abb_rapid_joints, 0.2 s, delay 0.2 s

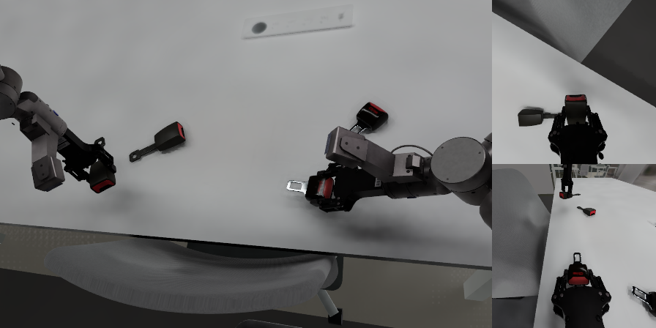R joints 47 51 -73 -79 39 -3 48, 434 -88 49, 10 84 -54, 99 -12 0, 50. L joints -97 53 122 -61 -4 -55 -67, 440 404 85, -15 -9 -98, -52 86 0, 50. Camera 157 -194 689, 43 35 -83, 17 -94 -31
T_ROB_R: MoveAbsJ [46.8,50.5,-72.9,-79.3,39.2,-2.9,47.7], vmax, fine, tool0;
T_ROB_R: g_MoveTo 50.4;
T_ROB_L: MoveAbsJ [-97.0,52.7,121.7,-61.3,-4.2,-55.3,-67.4], vmax, fine, tool0;
T_ROB_L: g_MoveTo 49.5;

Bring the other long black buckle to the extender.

T_ROB_R: g_MoveTo 28.1;
T_ROB_L: MoveAbsJ [-99.7,52.0,126.1,-61.7,-4.9,-55.4,-65.1], vmax, fine, tool0;
T_ROB_L: g_MoveTo 28.2;
